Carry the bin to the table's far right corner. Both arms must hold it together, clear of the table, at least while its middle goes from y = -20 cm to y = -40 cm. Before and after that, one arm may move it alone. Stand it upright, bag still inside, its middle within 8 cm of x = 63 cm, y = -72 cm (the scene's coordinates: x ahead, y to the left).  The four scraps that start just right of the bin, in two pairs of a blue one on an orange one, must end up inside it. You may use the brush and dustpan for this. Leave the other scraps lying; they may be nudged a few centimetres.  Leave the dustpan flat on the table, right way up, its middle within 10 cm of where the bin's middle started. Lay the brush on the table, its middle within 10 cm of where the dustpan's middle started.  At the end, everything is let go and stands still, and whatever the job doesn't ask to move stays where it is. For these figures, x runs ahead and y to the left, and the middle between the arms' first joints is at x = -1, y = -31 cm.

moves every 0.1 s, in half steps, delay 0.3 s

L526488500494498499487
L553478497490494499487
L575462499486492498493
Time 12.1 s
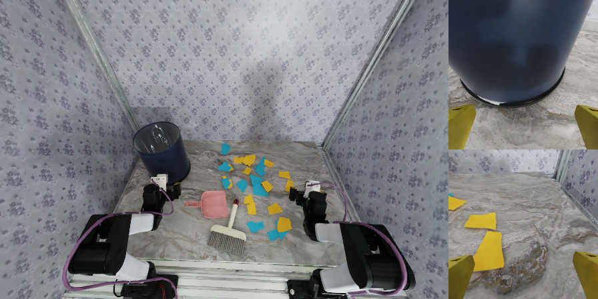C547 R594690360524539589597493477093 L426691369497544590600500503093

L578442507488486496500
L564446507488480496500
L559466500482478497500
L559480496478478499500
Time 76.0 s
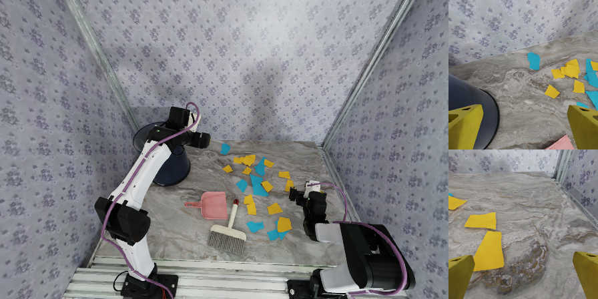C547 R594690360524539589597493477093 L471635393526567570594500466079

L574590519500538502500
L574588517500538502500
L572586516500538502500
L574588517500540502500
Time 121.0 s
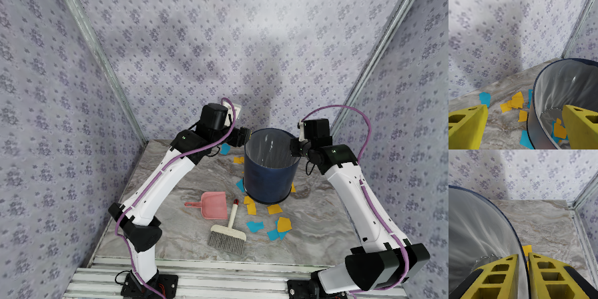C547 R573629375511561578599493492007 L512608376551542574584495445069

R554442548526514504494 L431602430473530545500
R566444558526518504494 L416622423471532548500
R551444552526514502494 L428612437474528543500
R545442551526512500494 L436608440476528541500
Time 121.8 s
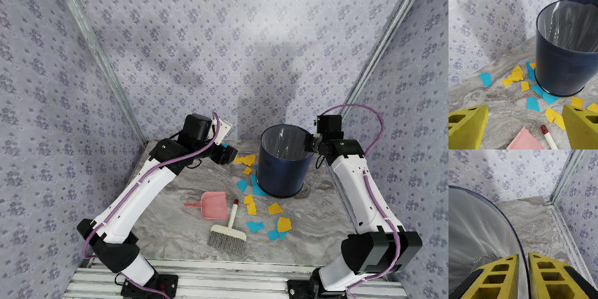C547 R591632380525563574596493474007 L501618362555557561573504432069

R553444556529512498494 L441622445475534537500
R564446562529514498494 L430640441472536538500
R553444556529510498494 L439618447473530534500
R557444557529512496494 L441614449473532531500
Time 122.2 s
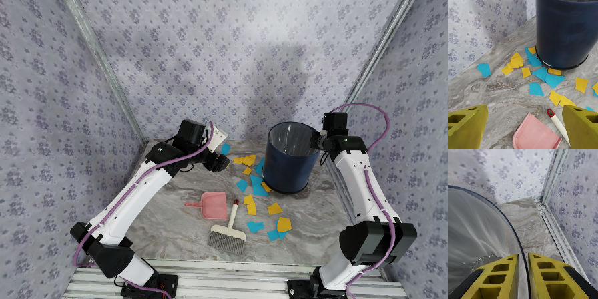C547 R600633384531563571594494465007 L495627361554564554566507425069

R536438548529506496494 L455592449476528527500
R543440555529510496494 L443614443472530528500
R556448559529514496494 L438622441471532530500
R572454565529520496494 L428636437469536532500
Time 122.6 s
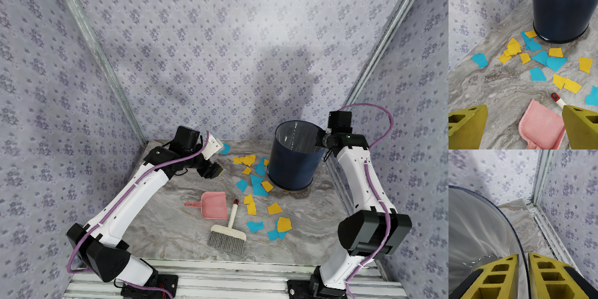C547 R609636388536563569590494458007 L490637359553570548559510420069

R559454555527516494494 L442612441472530528500
R561454555527516494494 L444608437472532526500
R562452557527516494494 L443612433470536526500
R572452565529518494494 L429632429467538530500
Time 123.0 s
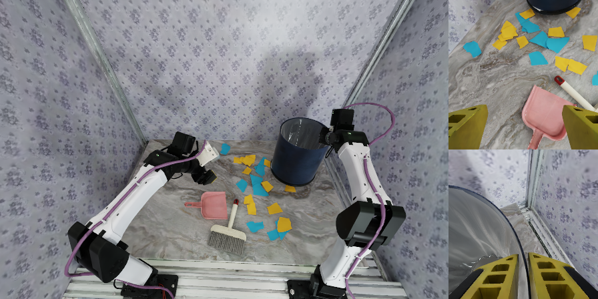C547 R616638392541563566587496451007 L483648358550576541552512415069

R557450551527514494494 L441612433468532524500
R551462542523514493494 L443612429466534523500
R545466541521514493494 L444618427466536523500
R546468549523516493494 L434636424462536527500
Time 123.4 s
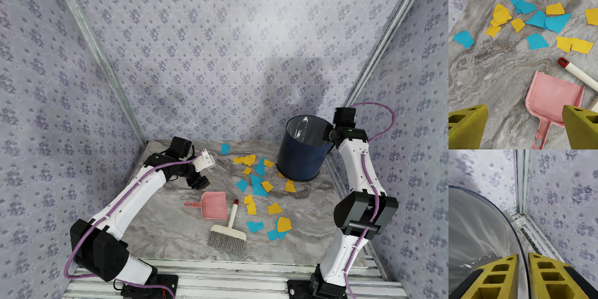C547 R625640398547562563582497443007 L478657357547581536543514411069

R538464542523512493494 L446620426462530523500
R528458528521508493494 L461594432463526517500
R525460526519504495494 L460594430463528517500
R526468530517502496494 L450608426461528519500
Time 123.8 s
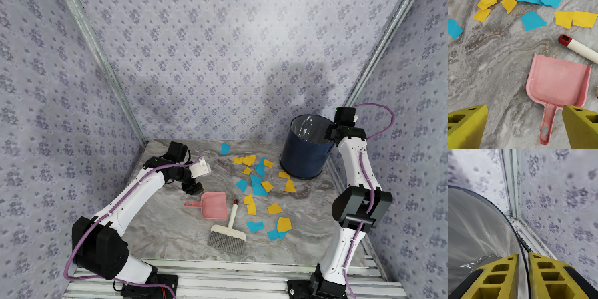C547 R631644402552561560577497436007 L471667356543585529533515407069

R528474532514502498494 L444618423459528520500
R526482530512502498494 L447616420459528518500
R518480527512500498494 L458594423462524515500
R514486526510498497494 L462584426464522513500
